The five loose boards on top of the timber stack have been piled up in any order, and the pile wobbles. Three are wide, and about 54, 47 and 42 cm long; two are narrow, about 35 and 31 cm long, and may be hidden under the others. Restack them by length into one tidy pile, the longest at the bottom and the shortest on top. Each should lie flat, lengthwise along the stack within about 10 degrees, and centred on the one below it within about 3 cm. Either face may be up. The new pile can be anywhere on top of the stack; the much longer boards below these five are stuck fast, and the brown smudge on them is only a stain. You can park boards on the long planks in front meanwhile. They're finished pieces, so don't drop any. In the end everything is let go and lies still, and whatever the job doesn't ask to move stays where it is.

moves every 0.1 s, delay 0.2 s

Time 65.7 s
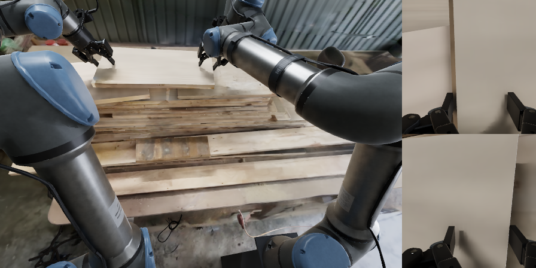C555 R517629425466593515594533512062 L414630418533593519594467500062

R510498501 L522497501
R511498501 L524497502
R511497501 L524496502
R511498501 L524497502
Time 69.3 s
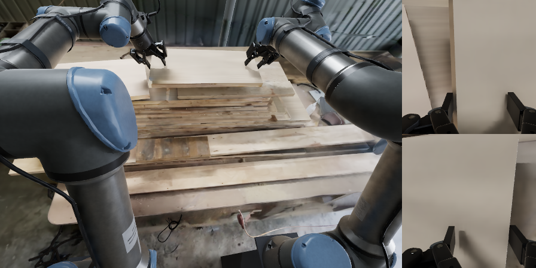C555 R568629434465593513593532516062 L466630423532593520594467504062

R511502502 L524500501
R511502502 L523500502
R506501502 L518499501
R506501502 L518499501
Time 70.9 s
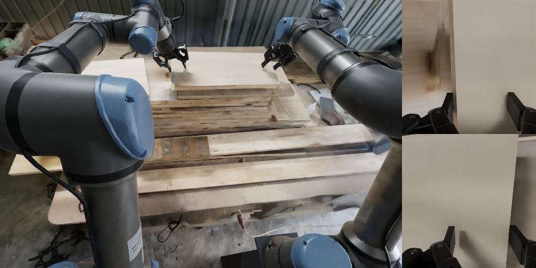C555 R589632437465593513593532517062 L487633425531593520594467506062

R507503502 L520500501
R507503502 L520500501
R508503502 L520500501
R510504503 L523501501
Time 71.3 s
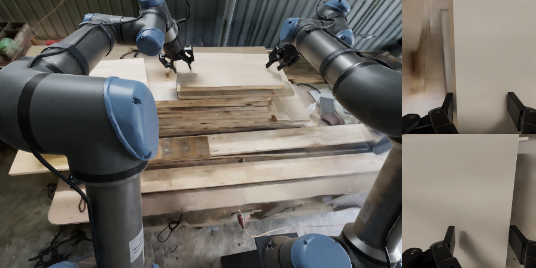C555 R594633438465593513593533518062 L492634426531593520594467506062

R510504503 L523501501501500499500
R510504502 L523501501
R507503502 L520500501
R502506501 L514504500
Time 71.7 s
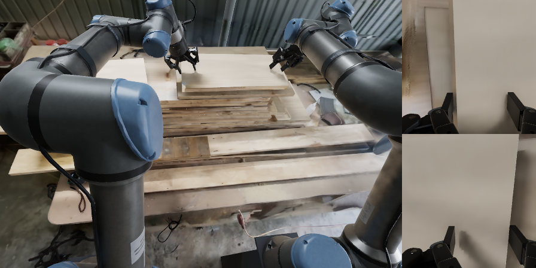C555 R600634439465593513593533518062 L498635426531593521594467506062

R497509501 L509507500
R495511500 L506508499
R495510500 L505507499
R496507500 L505504500
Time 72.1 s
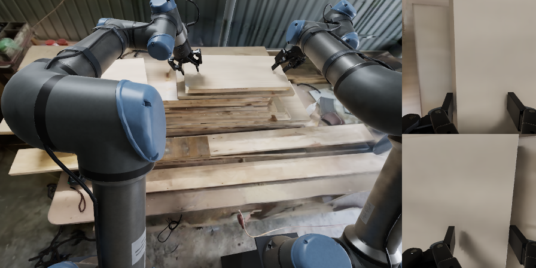C555 R602637439465593513593533518062 L500638426531593521594467506062

R496505500 L504503500
R500504500 L500502500
R503504499 L497502499
R506500500 L494497499
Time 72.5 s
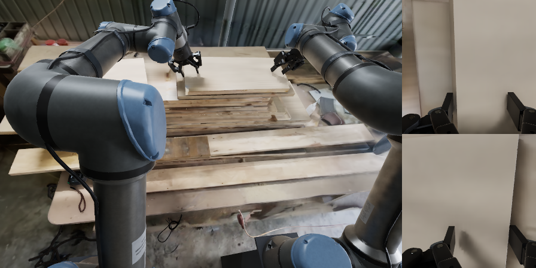C555 R602639439464593513593533518062 L500640426531593521594467506062

R508496500 L491492499
R508490501 L492486500
R506487500 L494484500
R505485501 L496481500
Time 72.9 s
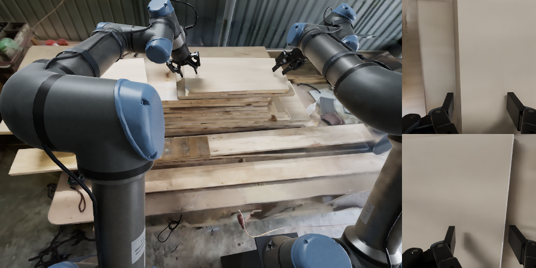C555 R604637439464592512592534519061 L498639426532593520594466506062

R504485500 L495481500
R503488501 L496486500
R504489500 L495487500
R505487501 L495485499
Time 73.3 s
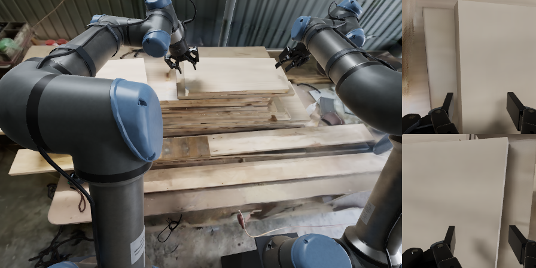C555 R605632439464592512592534518061 L496633426532593520594466505062

R506486501 L494483499
R504491501 L496488500
R502498500 L498494500
L499497501
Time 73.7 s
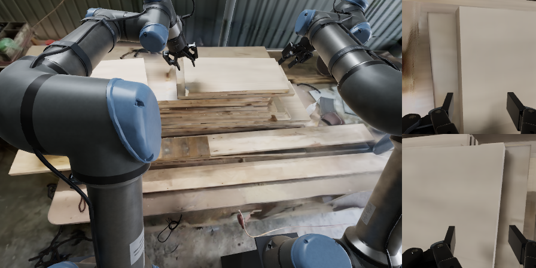C555 R607628440464592512592534519061 L495629425532593520594466505062

L499498500
L499498500
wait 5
L489499502
L459495507499498501500
L415491511499497502500
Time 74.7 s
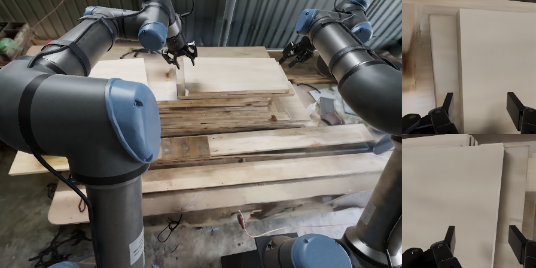C555 R607628440464592512592534519061 L494629426532592521594466505062

L372485511499496502500
L339481502499495502500
L390485498499496501500
L381484487499496500500
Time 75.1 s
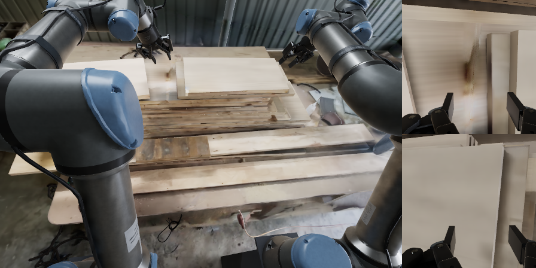C555 R607628440464592512592534519061 L454625429529593521594468510062

L363481473499496500500
L375483475499496500500
L384483464499496500500
L381482451499495499500
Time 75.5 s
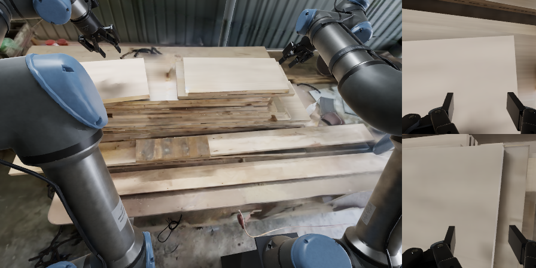C555 R607628440464592512592534519061 L406618420528594521594469516062

L394484456500496499500
L413484454500496498500
L421485452500497498500
L408483440500496498500
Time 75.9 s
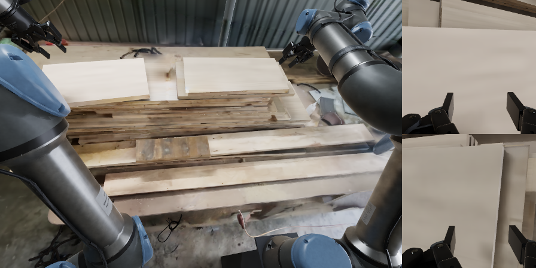C555 R607628440464592512592534519061 L374613407528593522593467520062

L446489461
L477495482
L495498496
hold
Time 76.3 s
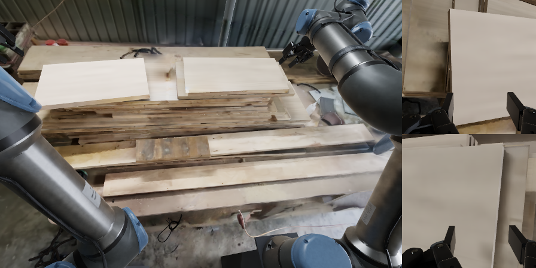C555 R607628440464592512592534519061 L349609390529593523591466523062

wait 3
R490499503499499500500
R462495510499498499500
R420490518499497499500
R377484522499496498500
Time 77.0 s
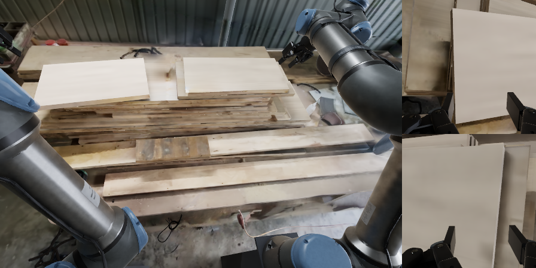C555 R603628441464592511592534519061 L349609390529593523591466523062

R343480518499495499500
R390486509499496499500
R377485498499496500500
R354482486499496499500
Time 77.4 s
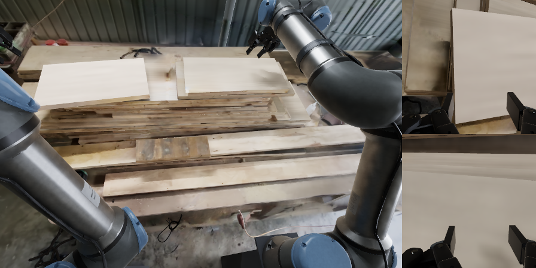C555 R555622447464593508591533524061 L349609390529593523591466523062

R368483486500496499500
R371485474500496500500
R363483460500496500500
R377483463500496501500
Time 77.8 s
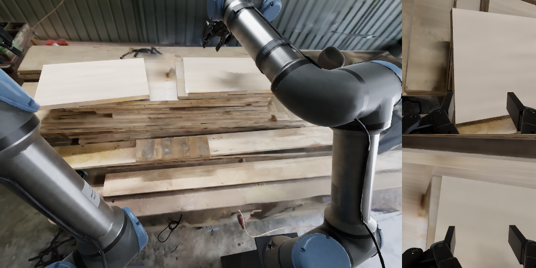C555 R516618442465593506591532527061 L349609390529593523591466523062

R394486457499497500500
R402487453499497501500
R385483442500497501500
R430491460
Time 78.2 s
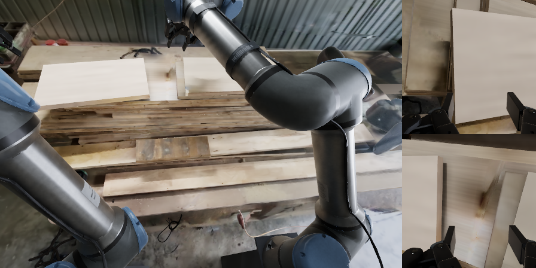C555 R468611425464593504589533532061 L349609390529593523591466523062

R469495482
R492498495
hold
hold
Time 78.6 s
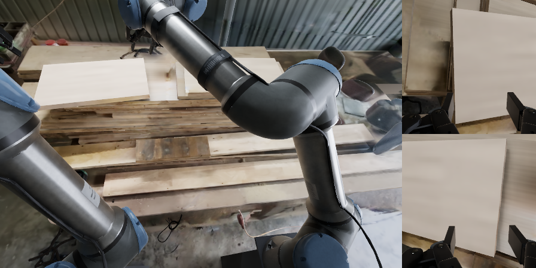C555 R451609415463593503588534533061 L349609390529593523591466523062

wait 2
R499505501 L500506502
R497510502 L501511503
R497515503 L501516505
R496517503 L501518505
R497517502 L501518505
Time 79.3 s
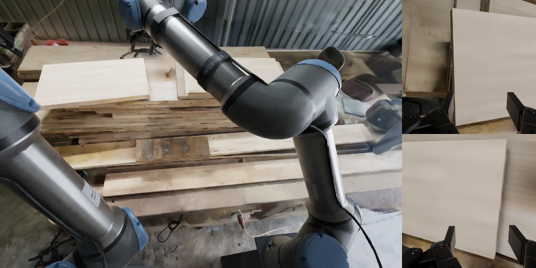C555 R450611416463593504588534533061 L350611391529593523591466523062

R496517502 L501518505
R497513502 L501514504
R497514502 L501515504
R497514503 L501515504
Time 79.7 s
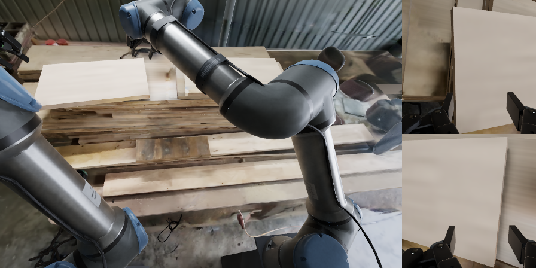C555 R449617416463593504588534533061 L350617392529593523591466523062

R497517503 L502518505
R497517503 L502518505
R497517503 L502518505
R497517503 L501518505
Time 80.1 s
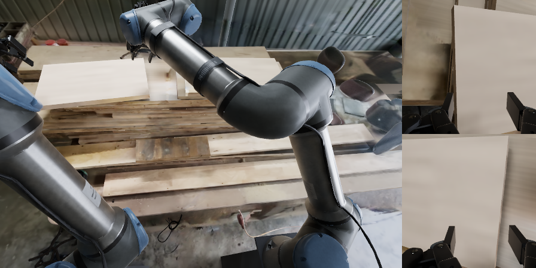C555 R448622417463593504588534533061 L351622394529593523591466523062

R497513502 L501514504
R498514502 L501514504
R497514502 L501515504
R497518503 L502518505
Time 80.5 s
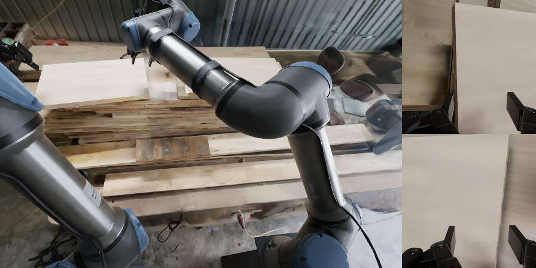C555 R447626418463593504588534533061 L351627395529593523591466523062

R496517503 L502518505
R496517503 L502518505
R496517502 L501518505
R498514502 L501514504
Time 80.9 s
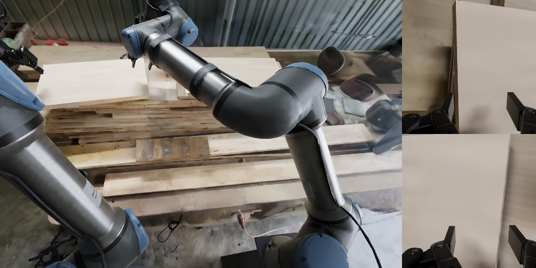C555 R446632419463593504588534533061 L352633397529593523591466523062

R499513501 L501513503
R499513500 L501514501
R499513500 L501514501
R499511500 L501511501
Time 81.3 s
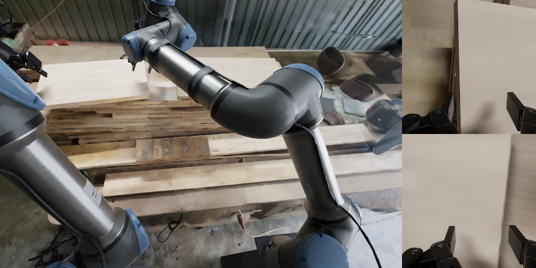C555 R445637420463593504588534533061 L352637397529593523591466523062

R498509500 L502509501
R498510499 L502510501
R497510499 L503510501
R497510499 L503509501
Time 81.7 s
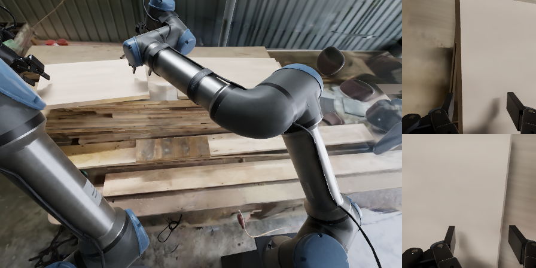C555 R445640420463593504588534533061 L353640397529593523591466523062

R495506499 L505506501
R494503498 L505504502
R493501498 L506502503
R493500497 L506501503
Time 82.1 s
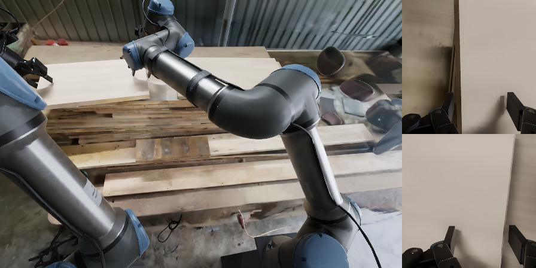C555 R443642419463593503588534533061 L354643398529593523591466523062

R494500497 L506500502
R493500496 L506500502
R493499496 L506499502
R493499496 L506499502
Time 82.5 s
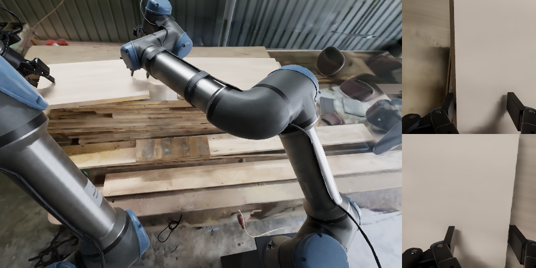C555 R443642419464593504589533532062 L355643398528593523591467523062

R493497496 L506497502
R493495496 L506495502
R493489496 L506489502
R493484496 L505484503
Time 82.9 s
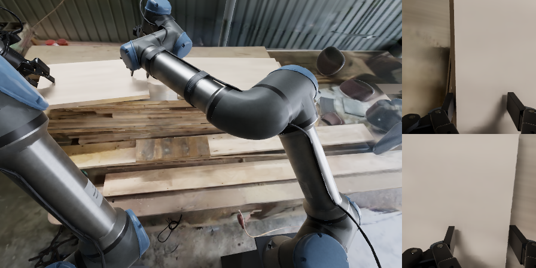C555 R443642419464593504589533532062 L355643398528593523591467524062

R492481496 L505482503
R492486496 L505488503
R493490496 L506494503
R493495495 L506498502
